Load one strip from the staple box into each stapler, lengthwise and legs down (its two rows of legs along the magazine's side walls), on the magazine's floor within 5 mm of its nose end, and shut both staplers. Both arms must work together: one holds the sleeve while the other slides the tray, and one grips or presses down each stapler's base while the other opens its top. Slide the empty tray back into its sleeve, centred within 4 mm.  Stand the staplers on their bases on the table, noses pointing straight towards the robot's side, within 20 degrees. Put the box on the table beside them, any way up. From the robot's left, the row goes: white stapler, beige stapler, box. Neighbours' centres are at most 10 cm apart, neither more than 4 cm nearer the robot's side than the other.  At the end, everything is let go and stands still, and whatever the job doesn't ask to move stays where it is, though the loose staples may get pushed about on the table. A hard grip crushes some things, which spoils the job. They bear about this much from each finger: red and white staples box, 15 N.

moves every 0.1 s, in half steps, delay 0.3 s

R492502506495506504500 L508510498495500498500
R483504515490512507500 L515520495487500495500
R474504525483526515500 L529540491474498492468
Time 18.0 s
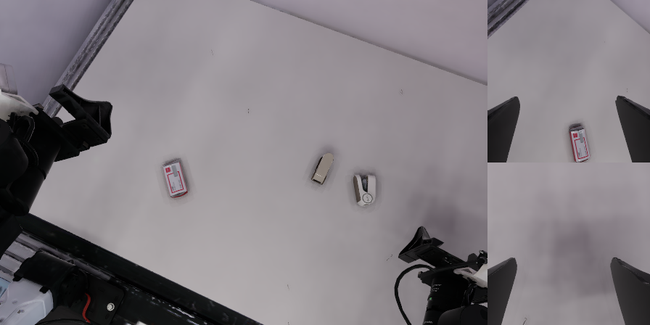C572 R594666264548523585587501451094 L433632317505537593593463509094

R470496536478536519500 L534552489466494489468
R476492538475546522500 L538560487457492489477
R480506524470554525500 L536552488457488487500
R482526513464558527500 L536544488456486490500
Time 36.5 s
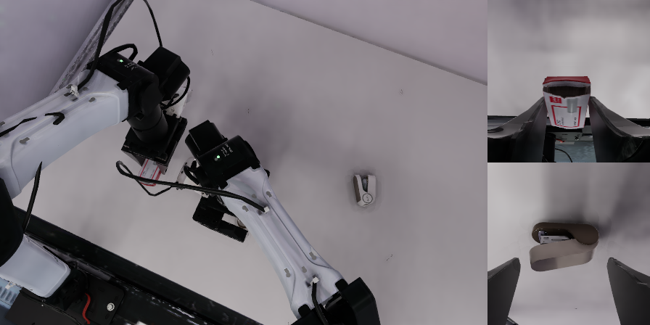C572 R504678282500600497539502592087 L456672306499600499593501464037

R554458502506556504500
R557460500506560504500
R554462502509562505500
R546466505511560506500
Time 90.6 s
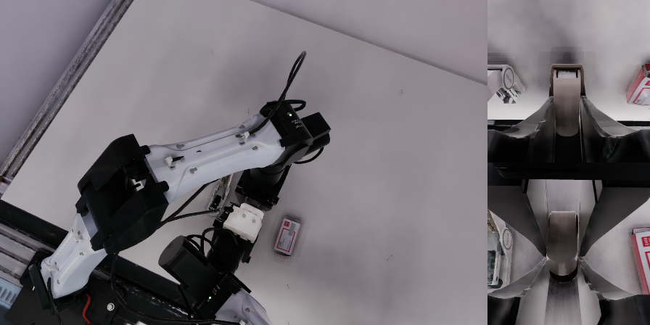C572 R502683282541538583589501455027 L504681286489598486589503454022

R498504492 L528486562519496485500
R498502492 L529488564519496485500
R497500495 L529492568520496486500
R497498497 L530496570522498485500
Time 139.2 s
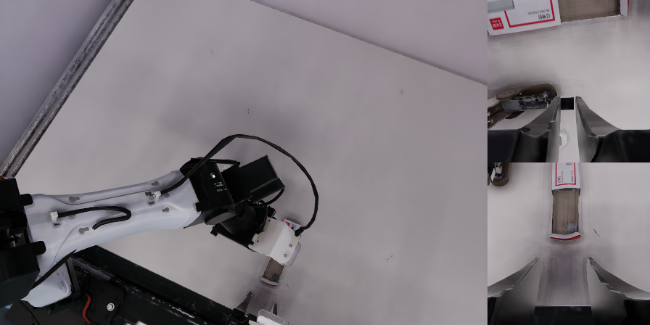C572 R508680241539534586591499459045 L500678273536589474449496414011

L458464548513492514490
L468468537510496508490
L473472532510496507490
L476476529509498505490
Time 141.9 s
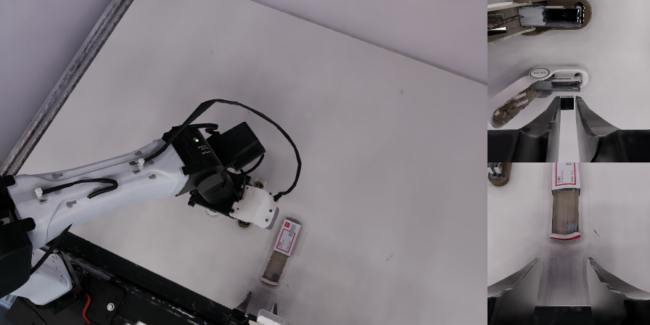C572 R508680241539534586591499459045 L487677288523596487458498409011

hold
L504504500
L508510498
L508512498502498499490
L508518498
L508522498
L510520498
L511522499
L513524500
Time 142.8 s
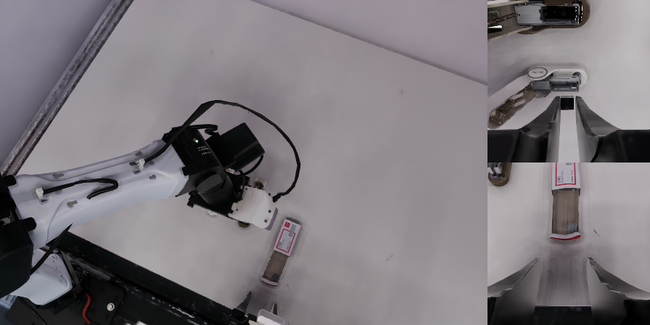C572 R508680241539534586591499459045 L487678288522597487458497409011

L512522501
L511520499
L510518498
L510516498
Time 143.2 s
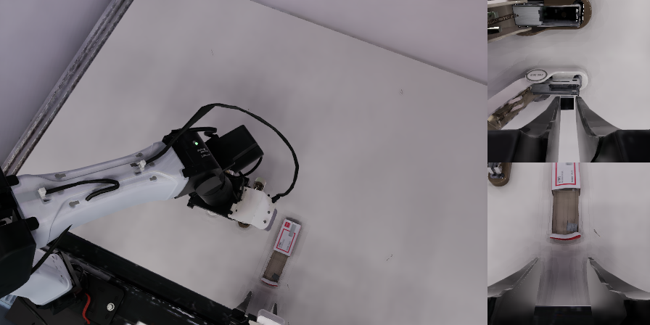C572 R508680241539534586591499459045 L487680288523597488458498409011

L507516497
L505516497
L504512498
L504506498
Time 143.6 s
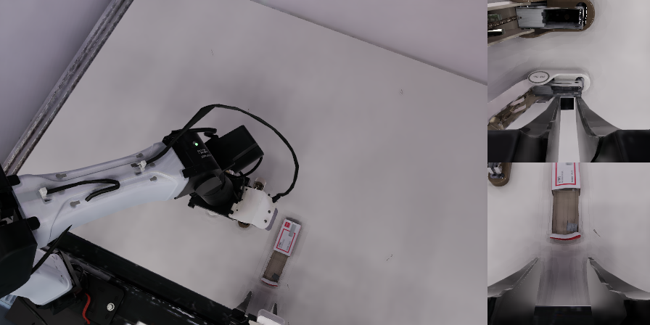C572 R508680241539534586591499459045 L487680288524596488459499409011

hold
hold
hold
hold
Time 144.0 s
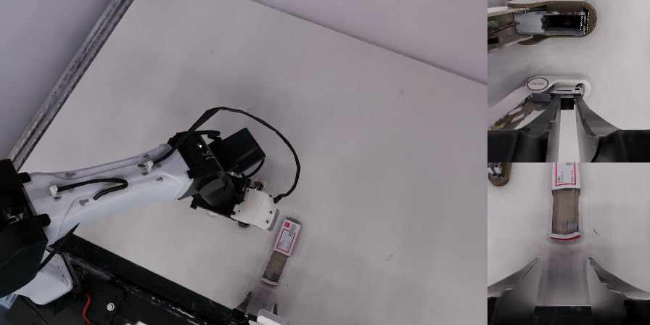C572 R508680241539534586591499459045 L488682288523597488460498409011

L501498502498498496490
L503498503498496492490
L507498501497496488490
L509496496493496485490
L506492495490496478490
L505490496487496471490
L503490497483496464490
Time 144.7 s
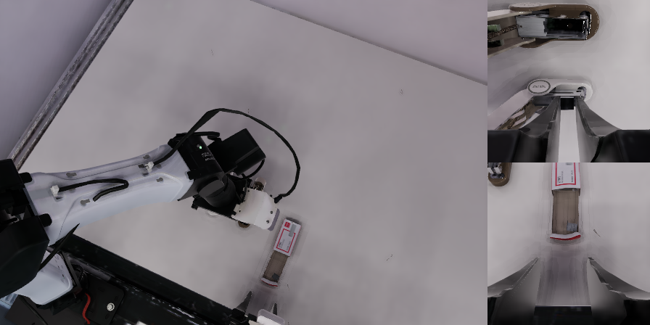C572 R508680241539534586591499459045 L488683288524596488460499408011

L503490497484498461490
L503490497484500461490
L504490494484502461490
L504488494484502461490
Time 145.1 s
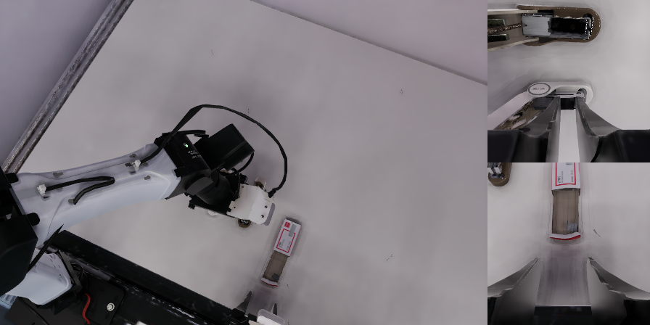C572 R508680241539534586591499459045 L488683288535592485463499407011

L502490495485502463490
L504490494489504472490
L504492494493504481490
L504494494497504488490
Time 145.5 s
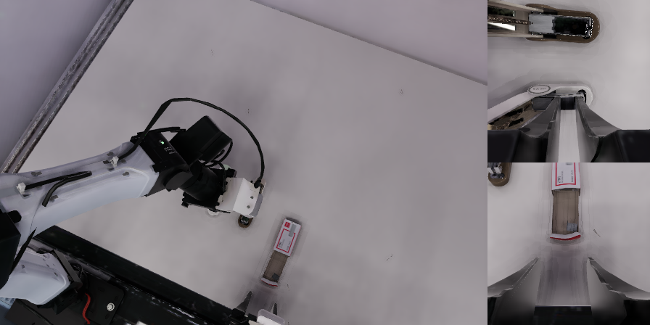C572 R508680241539534586591499459045 L488683288549585480465498406011

L502494495498504490490
L501494493498504492490
L499492494498504492490
L499492494499504494490
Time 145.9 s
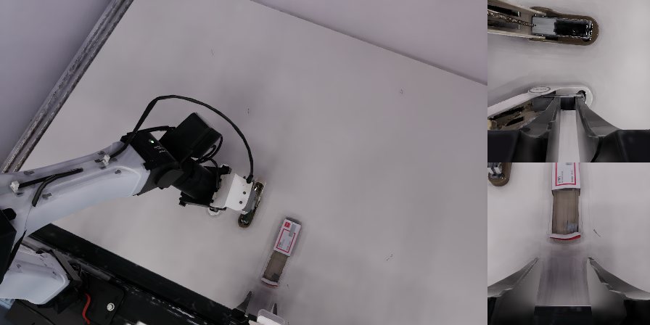C572 R508680241539534586591499459045 L489682288556580478466498406011

L499494494
L500494496
L501496497
hold
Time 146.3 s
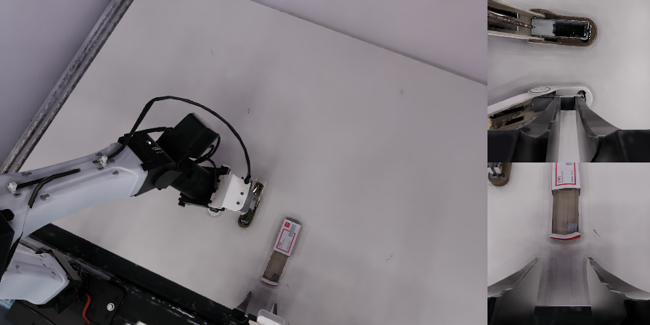C572 R508680241539534586591499459045 L489682288558578477465499406011

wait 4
L500498500500500500514
hold
hold
L501498502500500500490
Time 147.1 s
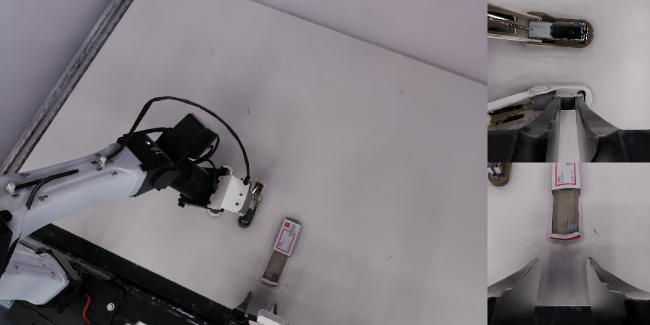C572 R508680241539534586591499459045 L489682288559577476464499407011

L501498502500500500489
L501498502500500500492
L502498504
L502498504
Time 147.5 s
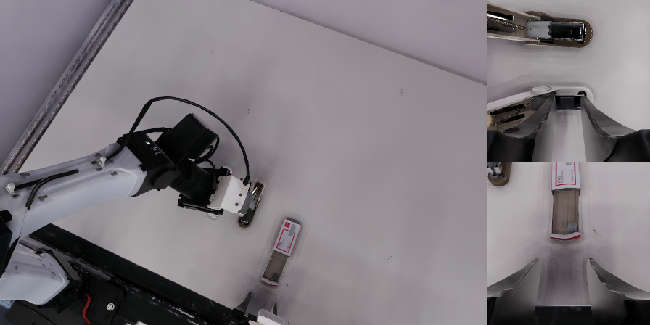C572 R508680241539534586591499459045 L488682287558577476464498407018

L502498504
L502498504
L502498504
L502498504
L503498503
L503498503
L503498503
L503498503
L503498503
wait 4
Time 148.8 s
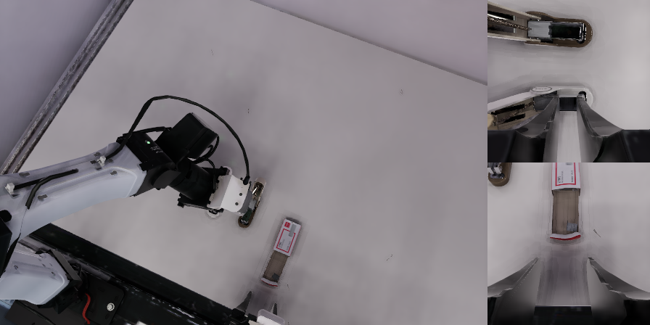C572 R508680241539534586591499459045 L489682287559577476464498407013

R503496501496498502500 L501490502501500497500
R504494505495494503500 L503478503504500494500
R505488506487486506500 L503460503504500494500
R504482509480480509500 L501444502504500494500
R500476513473472513500 L503438501504494498500
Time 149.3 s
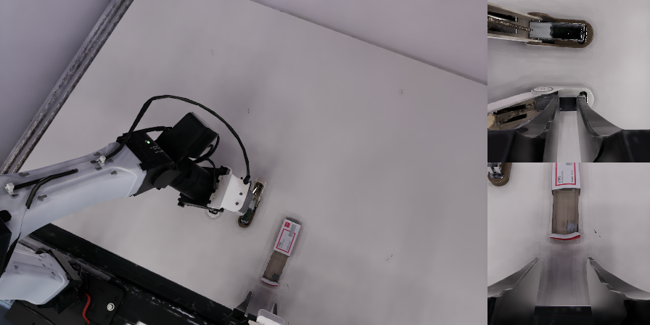C572 R508680241538534586592499460045 L489681288559577476464498407013

R492478517466466513500 L502440499501490502500
R488484517463458510500 L499448503500476509500
R483488515460452509500 L498454510499462516500
R480492514459450506468 L498458519500452520500
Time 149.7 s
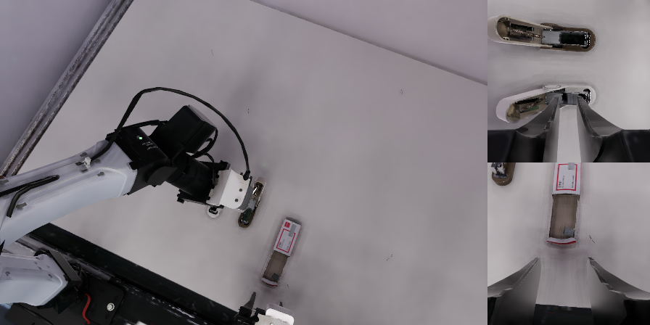C572 R511676241530542586595499468045 L490673289562576478464503407013

R479492512459448506468 L498458525501446522500
R478494510458446504476 L497462532501440522493
R477492508459444506500 L495466533499438522493
R472486511461444507500 L495470533499436522500
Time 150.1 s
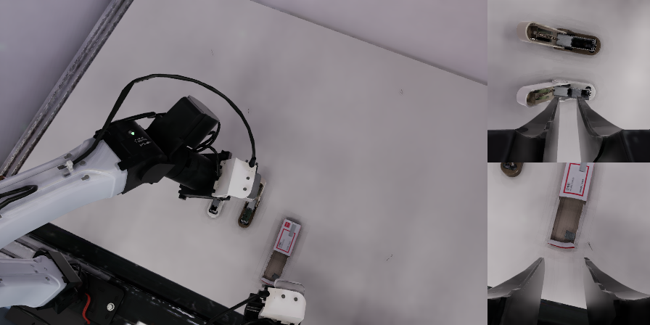C572 R512672244515558580599498483026 L491665291561578487477502403013

R468480512462444509500 L495476533497436523500
R469478510463444506500 L495486533496436524500
R473484508462444504500 L496498535494436525500
R477494506462444500500 L494508534492436526500
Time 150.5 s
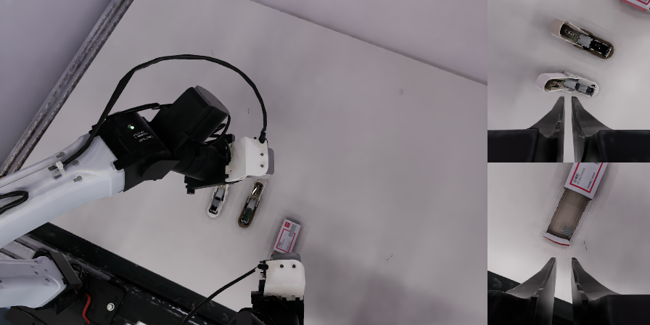C572 R514673245502574567600495503014 L493658295557582502501501400003

R482500504462446498500 L493510532492436526500
R485500505461446496500 L495510531493436523500
R485498507463448495500 L495512533493436523500
R485500507464448494500 L495516533492436521500
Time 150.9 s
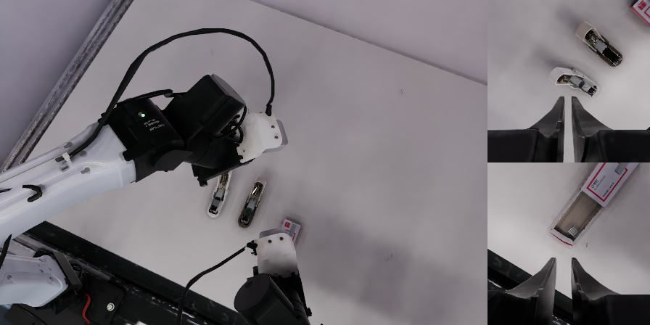C572 R513671247490585552597496525014 L494654299548587513527500404003

R489504505465448492500 L494520536492436521500
R493506503465450492500 L492526535492436521500
R496508506466452489500 L492530535491436519500
R498510505468452488500 L493534532491436519500
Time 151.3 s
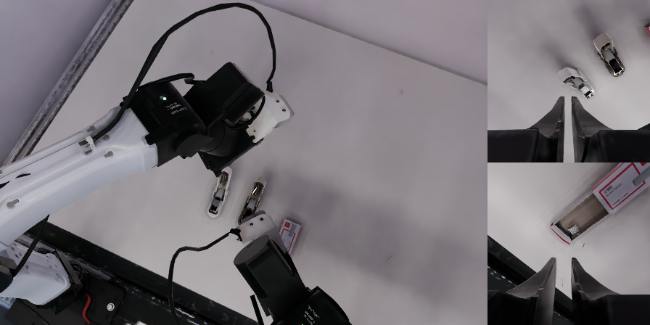C572 R513671248487593535590496543014 L495654303538590519548498412003

R499512507469452486500 L493536532490436518500
R500516504468452484500 L492540535490436518500
R500516504470454483500 L490544535490438518500
R499512498478466490500 L487536530494450516500
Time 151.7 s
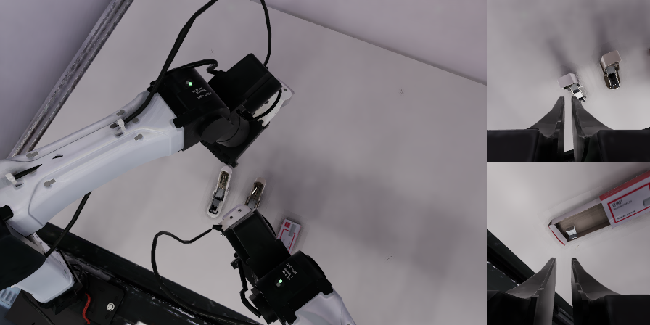C572 R513673250490598518579497562014 L496656306527594522569497427003

R500512496483472492500 L486536526495458513500
R501510497487478495500 L486532522497464512500
R495510504489482496500 L488528521499468512500
R492516506493486499500 L490532520501474511500
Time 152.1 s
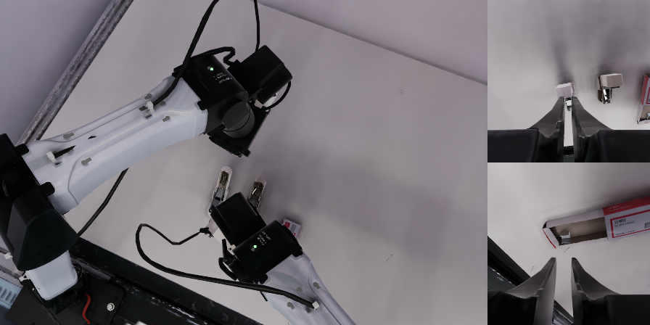C572 R514676252500600502564499577014 L497660310516597520586497449003

R492516502496492500500 L488534517503482512500
R491516500497494503500 L487534515503486512500
R489518501497496503500 L487536515505488511500
R489518501498496505500 L487536515505490511500
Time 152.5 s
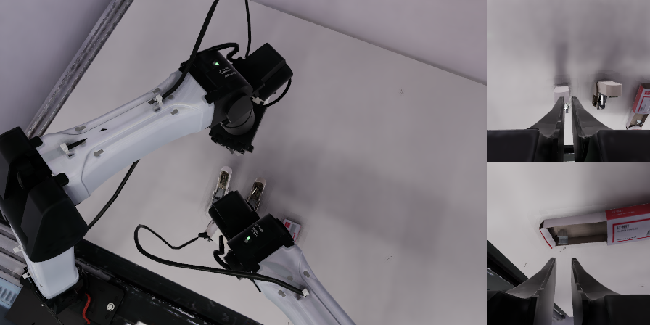C572 R515678252504600497558500581014 L497662311513597519591496458003

R489518501 L487534515505490511500
R489514501500496504500 L484534514505492511500
R489512501 L484534514505492511500
R491512500 L484534514503492512500
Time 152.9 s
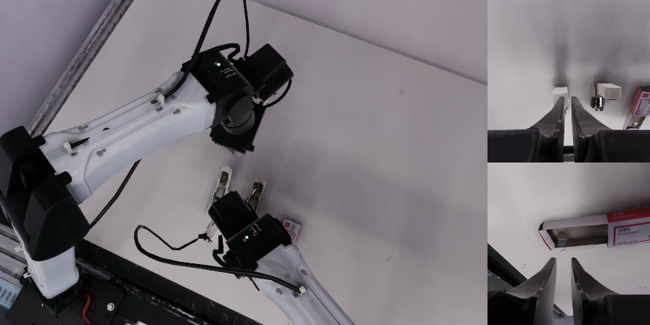C572 R515679252505600496557500582014 L498663311512597519592496460003

R491512500 L484532514505492511500
R491512500 L485528511505494511500
R492510497 L490520507503496507500
R492506497 L496506506
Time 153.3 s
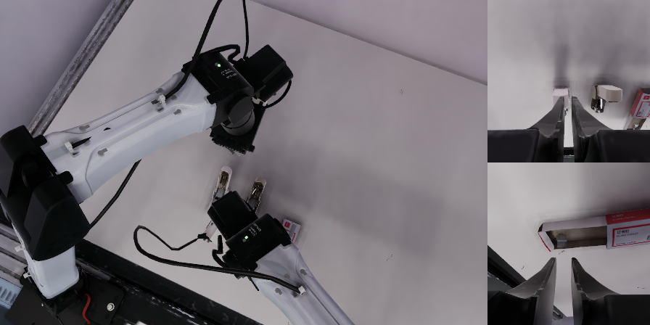C572 R515679252505600497557500582014 L498664312512597519592496461003

R494502496 L502498504
R497500497
hold
hold
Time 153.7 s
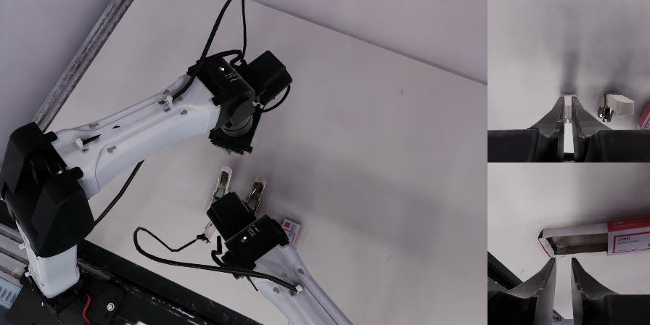C572 R514680252504600497556500583014 L496668313507598521593502464003

hold
hold
hold
hold
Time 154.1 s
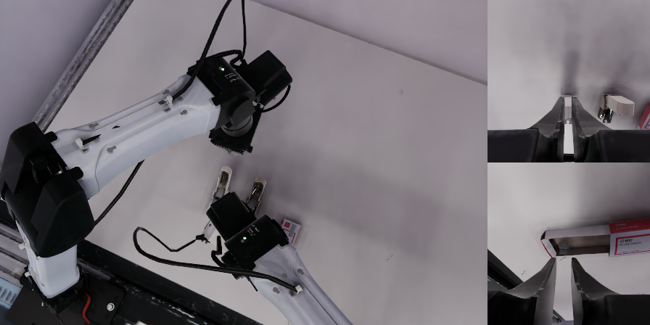C572 R514680252503600497556501583014 L496668313506598521593502464003

hold
R499506498500500500486
R498512496500498500486
R498514496500498500493
R496516500
R495514503
R495514504
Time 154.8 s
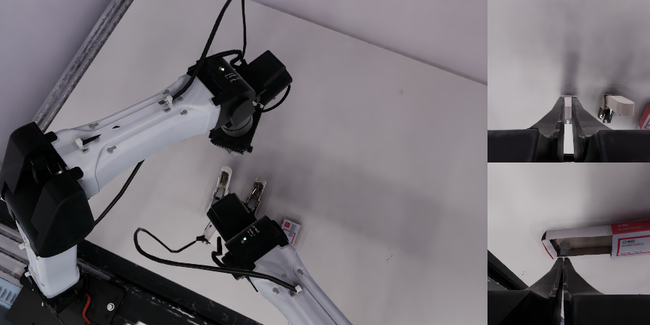C572 R514681251503600496555501583000 L496668313506598521593502464003

R497512503
R497512503
R497512503
R497514503
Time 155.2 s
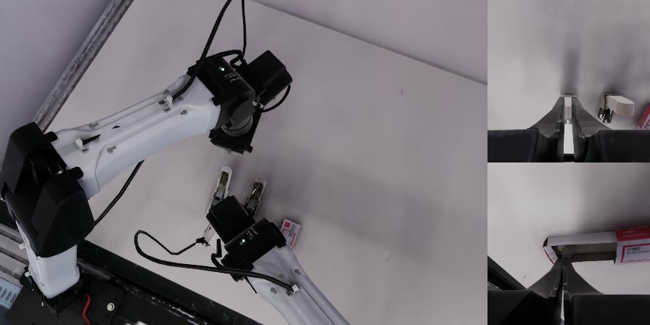C572 R514683251503600496555501583000 L496668313506598521593502464003

R497510503
R497506503
R501504506
R502504510
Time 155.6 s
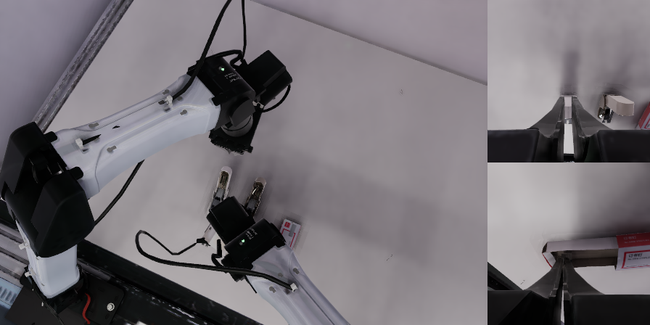C572 R514685251503600496555501583000 L496668313507598521593502464003

R503504512
R504504514
R505504515
R503504516
R503502516
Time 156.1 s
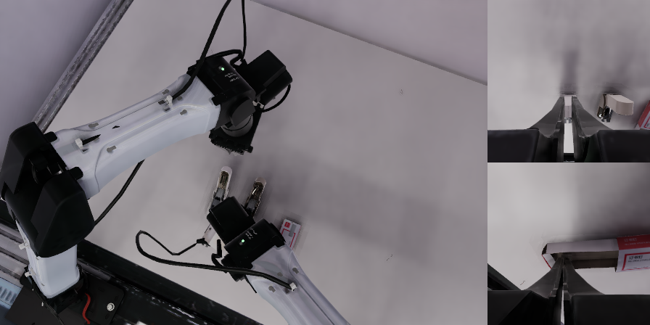C572 R514685251503600496555501584000 L496667313507598521593501464003

R502502514
R502498514
R502494514
R503488516501502502514
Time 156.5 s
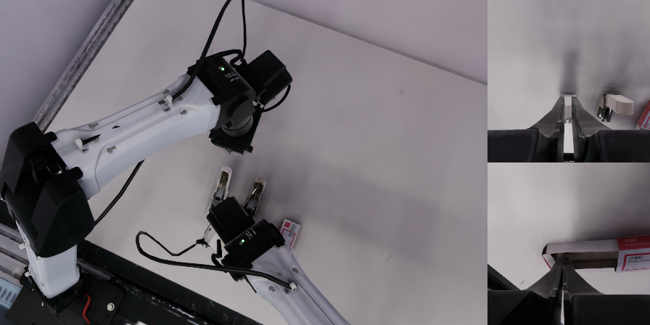C572 R514685251503600496554502584000 L496667313507598521593501464003

R503484516501502502514
R506480517501502502513
R508478518
R508480518
R507480515
R507482515
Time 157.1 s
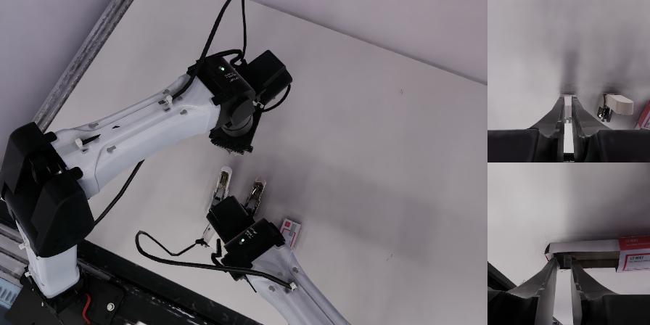C572 R514684251503600496553502584013 L496667313507598521593501464003

R506484513
R506484513
R506484513
R506486513
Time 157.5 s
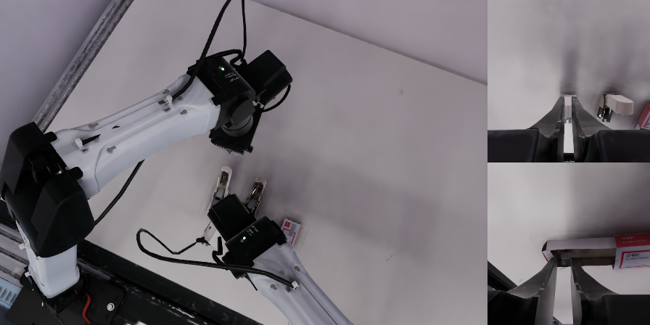C572 R514684252503600496553502584013 L496667313507598521593501464003

R503492507
R503496501
hold
hold
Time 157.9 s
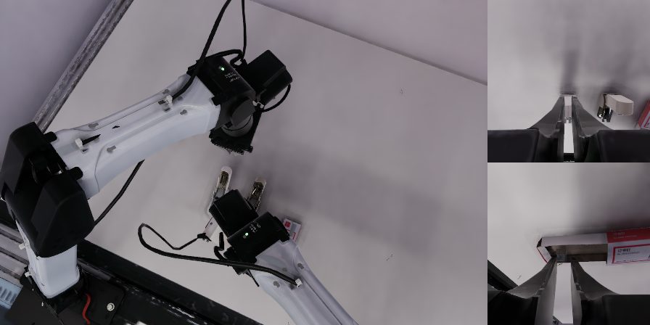C572 R514683253502600496554502584013 L496667313507598521593501464003

hold
hold
R494502496
R490504493502498499500
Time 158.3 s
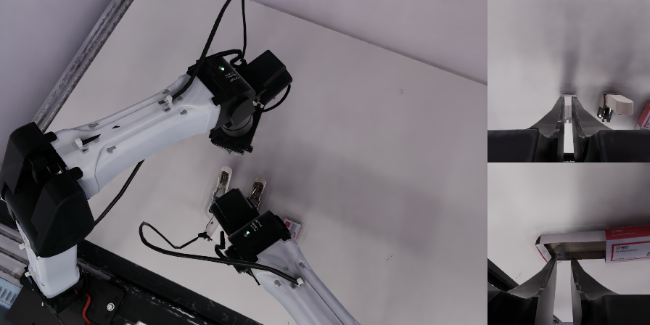C572 R515682253502600496555502584013 L496667313507598521593501464003

R490508493
R494510496
R494510496
R494510496
R494510496
R494510496
R496510495
R497508495
R501506497
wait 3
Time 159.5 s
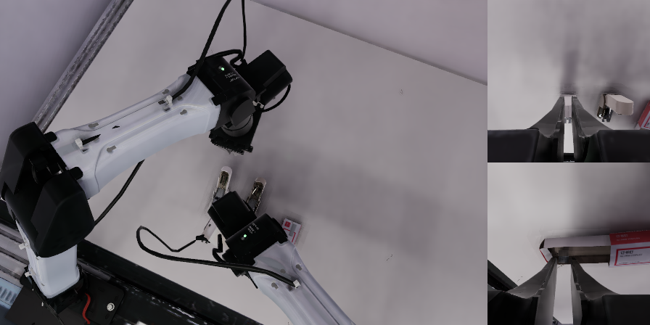C572 R514683253502600496554502584013 L496667313507598521593501464003

hold
hold
R502504499
R502508499
